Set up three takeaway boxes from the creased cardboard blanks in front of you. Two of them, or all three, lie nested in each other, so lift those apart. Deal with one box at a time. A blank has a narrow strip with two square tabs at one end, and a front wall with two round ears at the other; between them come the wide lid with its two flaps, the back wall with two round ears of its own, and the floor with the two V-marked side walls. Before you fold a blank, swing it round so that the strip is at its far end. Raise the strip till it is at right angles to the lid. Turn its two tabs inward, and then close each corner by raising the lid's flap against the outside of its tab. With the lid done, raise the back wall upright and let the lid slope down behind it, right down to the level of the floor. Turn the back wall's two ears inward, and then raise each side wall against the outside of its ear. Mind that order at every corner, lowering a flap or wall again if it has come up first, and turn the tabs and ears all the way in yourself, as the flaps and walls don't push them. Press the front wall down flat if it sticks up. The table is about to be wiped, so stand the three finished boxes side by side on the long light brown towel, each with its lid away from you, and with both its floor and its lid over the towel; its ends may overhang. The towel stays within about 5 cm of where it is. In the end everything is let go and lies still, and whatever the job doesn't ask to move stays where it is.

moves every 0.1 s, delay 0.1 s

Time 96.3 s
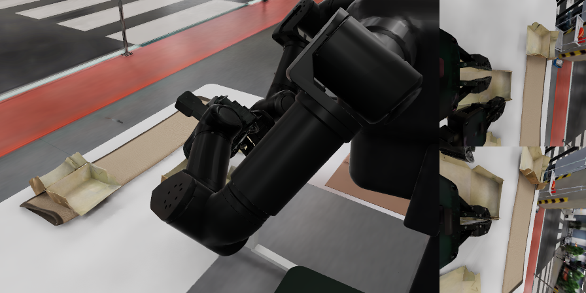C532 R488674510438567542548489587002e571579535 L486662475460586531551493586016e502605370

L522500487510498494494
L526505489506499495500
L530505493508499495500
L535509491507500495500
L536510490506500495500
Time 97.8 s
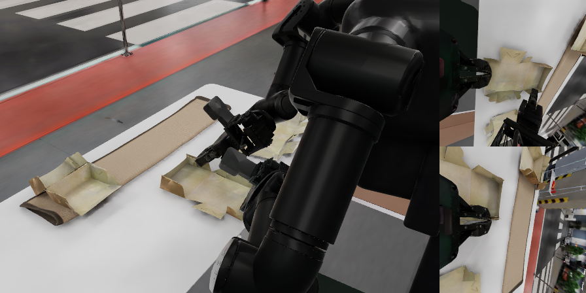C532 R488674510438567542548489587002e571579535 L521678465476579556545458579000e521609345

L472487512
L470496514e494502509
L469505515e495504512
L475504511
L488506505
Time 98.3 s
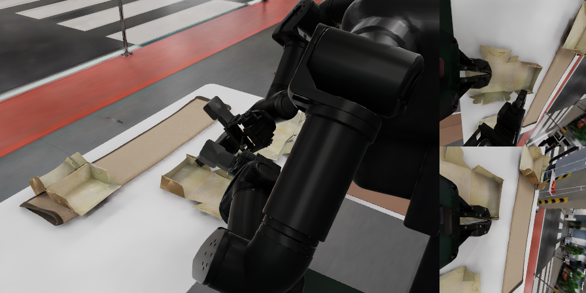C532 R488674510438567542548489587002e571579535 L508677470475579556546458579000e518609348

L499511502
L500509501
L501505500
R499498500496500494499 L501504498
R499496500493500488499 L501504498
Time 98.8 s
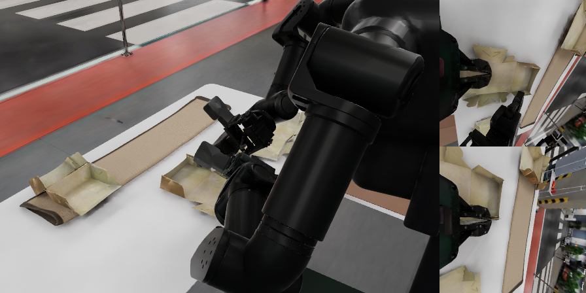C532 R488674511440568541548489587002e571577535 L506678472474578557546458578000e517610350

R497491499492499487499 L501504498
R498491498491499487499 L501504498
R500491497491499486499 L500504498
R501492496492499486499 L500504498
R503493495492499486499 L500504498
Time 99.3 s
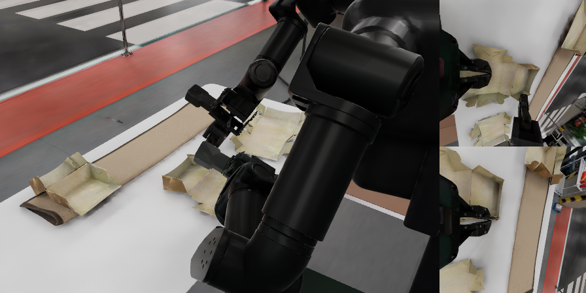C532 R489672510460587529546491589002e569567538 L507678472475578557546457578000e517610350

R504494494492500486499 L500504498
R508495492492500487499 L500504498
R511495491492500488499 L500504498
R515496489494499491499 L500504498
R517497488497499495499 L500504498
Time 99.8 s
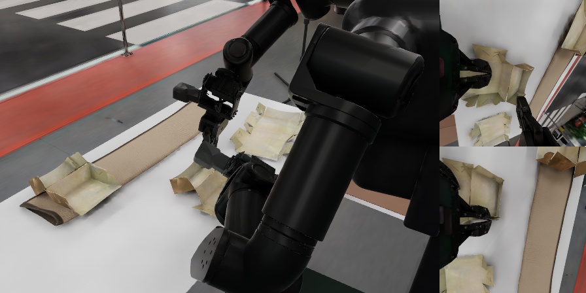C532 R496671506485598515543493590002e565561537 L506678472475578557546457578000e517610350

R511497492 L501504497
R503498496 L501504497
R500499497499500500521 L500504497
R500499497499500500522 L500504497
R499499498499500500518 L500504497
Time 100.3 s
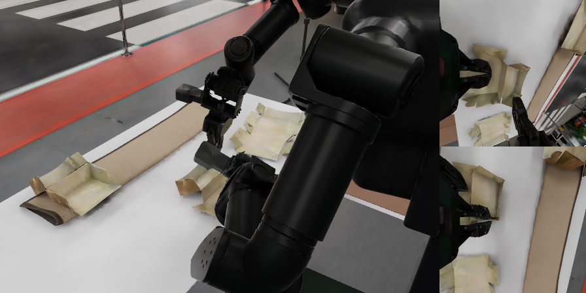C532 R499671504486598514543493590010e566561538 L507678472475578558546457578000e517610350

R500499498500500500507 L500504497
L500503497
L500503497
L500504497
L500504497
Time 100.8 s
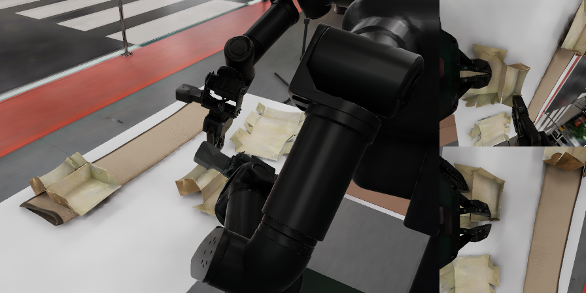C532 R499670504486598514543493590022e566560538 L507678472475578558546457578000e517610350

R501489499 L500503497
R503477497 L500503497
R503474496499499502506e508483508 L500504497
R504478497499498504506e512485510 L500504497
R511490498498496509511 L500503497
R515500497497494513508 L500503497
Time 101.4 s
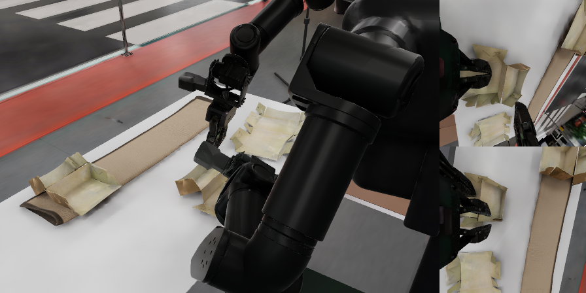C532 R500660502478597512540497591028e572556542 L507678472475578558546457578000e517610350

R521507496496495512511 L500504497
R519507495496496510508 L500504497
R516506496497496507505 L500503497
R511504498498498503500 L500503497
R508503498498499503507 L500504497
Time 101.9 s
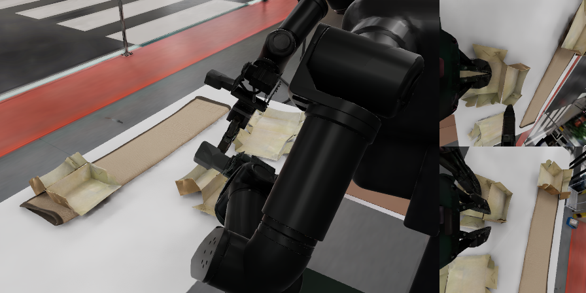C532 R506662501462592506533508594039e585558548 L507678472475578558546457578000e517610350

R507502498498498506507 L500504497
R511504498498497506505 L500503497
R512505498498497505500 L500503497
R509504498498498504500 L500504497
R507504498 L500504497
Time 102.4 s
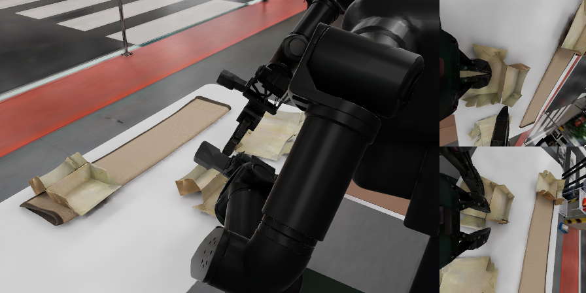C532 R509663500452587501527514595045e593560550 L507678472475578558546457578000e517610350

R504502499 L500503497
R502501499 L500503497
L500504497
L500504497
L500503497
L500503497
L500504497
L500504497
L500503497
L500503497
L500504497
L500504497
R508506495500499507500 L500503497
R515511490500497514500 L500503497
R521526490499498507500 L500504497
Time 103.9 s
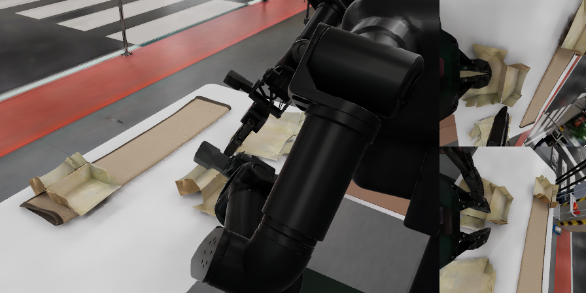C532 R510664499441581500523516596045e596563550 L507678472475578558546457578000e517610350

R513533494 L500504497
R501522498 L500503497
R501512497 L500503497
R499507493 L500504497
R499508490 L500504497
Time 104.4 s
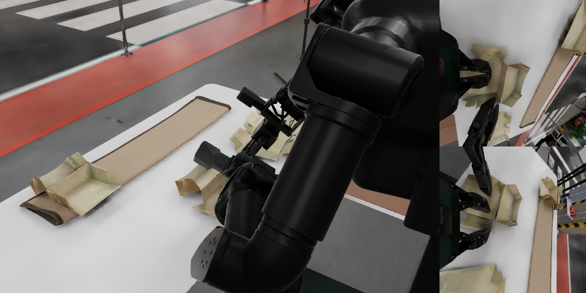C532 R514673496441581499523518596045e598569549 L507678472475578558546457578000e517610350

R499507488500502500489 L500503497
R499505487500505500489 L500503497
R498503488500507500488 L500504497
R498502489500507500493 L500504497
R502495497494507502513 L500503497
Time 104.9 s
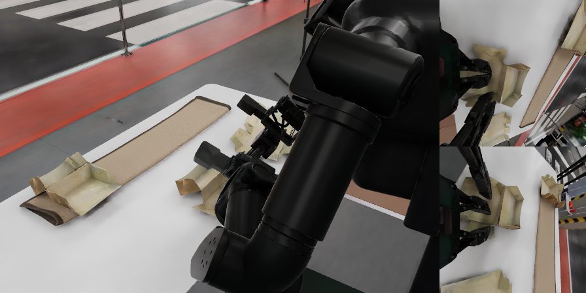C532 R513675491441581504530517594033e595574546 L507678472475578557546457578000e517610350

R506488504488507504515 L500503497
R507489514489508505532 L500504497
R503493515490509505525 L500504497
R502496514490509504536 L500503497
R502496515491509504526 L500503497
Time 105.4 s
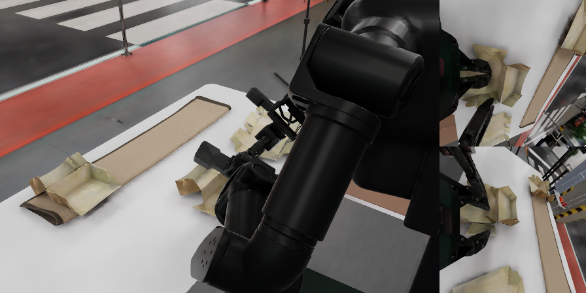C532 R515671495435576498541538583069e604575547 L507678472475578557546457578000e517610350

R500511510495507503520 L500504497
R498527503499506501510 L500504497
R499522497500503499496 L500503497
R500510495 L500503497
R499500496500500500482 L500504497
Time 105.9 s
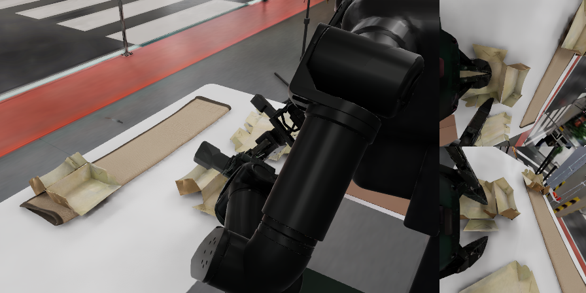C532 R515678496433574500547543577085e605578546 L507678472475578557546457578000e517610350

R499497493501500500486 L500504497
R499492493501500500481 L500503497
R499488493501500499487 L500503497
R498486495504500498480 L500504497
R497486494506499497485 L500504497
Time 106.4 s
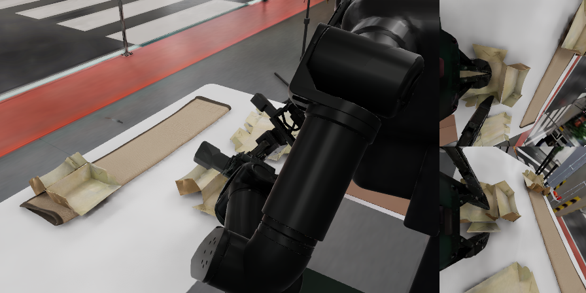C532 R516674494435576503549539578060e602579545 L507678472475578557546457578000e517610350

R495489490507499497477 L500503497
R494492489508499496483 L500503497
R494500493508500499486 L500504497
R495505500508501503493 L500504497
R500511504507502502500 L500503497
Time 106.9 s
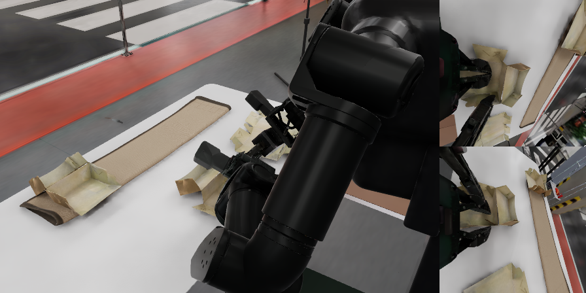C532 R513672492436576514550526583036e596581544 L507678472475578557546457578000e517610350

R503510502506501501500 L500503497
R501507502506500499491 L500504497
R502507503506500497492 L500504497
R502504504505500498468 L500503497
R503501506503500499471 L500503497
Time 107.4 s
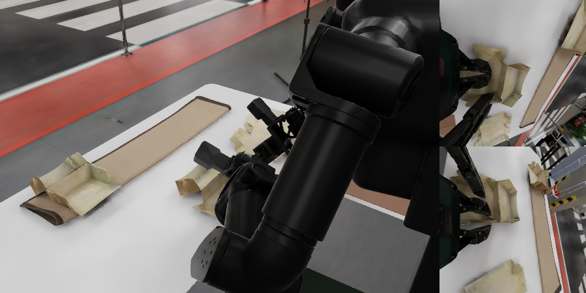C532 R515675493438575521551518584024e593585541 L507678472475578557546457578000e517610350

R503501505502500499481 L500504497
L501504497
L501503497
L501503498
L500503498
L500503498
L501503498
L501503497
L501503497
L501503498
L500503498
L500503498
L501503498
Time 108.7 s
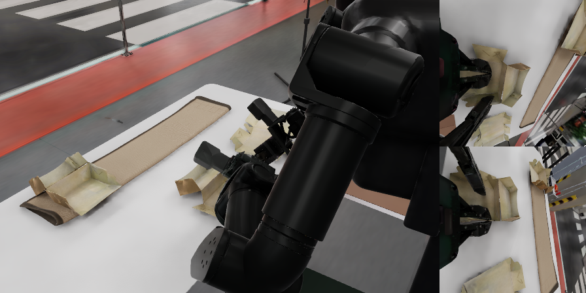C532 R516676494438575523551516585002e593584541 L506678472474578557546457578000e517609350

L501503497
L503485498499504500514
L505467498499508500514
L497460496498511503528
L488464492495511507521
L481475490494511510526
L478479494495511511518
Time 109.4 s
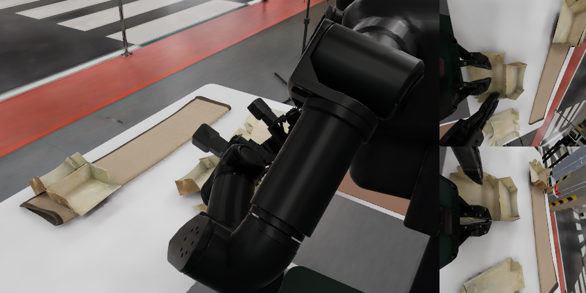C532 R515676494438575523551516585002e593584541 L507668466480582553559467574027e510603347

L469490496497510513517
L464498501499510514510
L475513501499506509506
L489521504500502504500
L501516505
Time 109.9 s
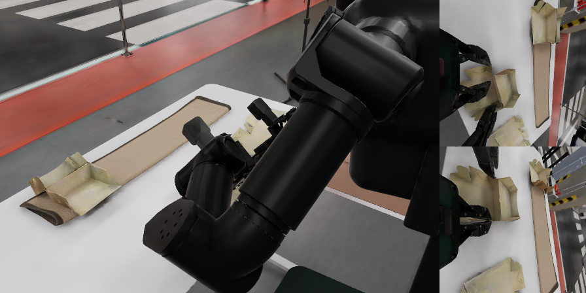C532 R515676494438575523551516585002e593584541 L494669464472581552574483566047e504598348

L505507505
L507502508501500499496
L510504510
L513503511502498500486e512514507
L514502511502495500488e516517508
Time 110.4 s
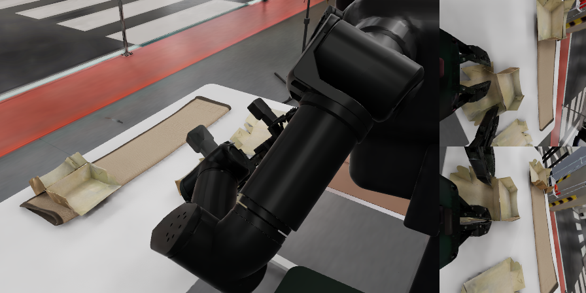C532 R515676494438575523551516585002e593584541 L496675465472581551573484566043e506602350

L513500510501493499488
L510498510501493499494
L503490503506493496514
L499483496511493492516
L491485491511492492532
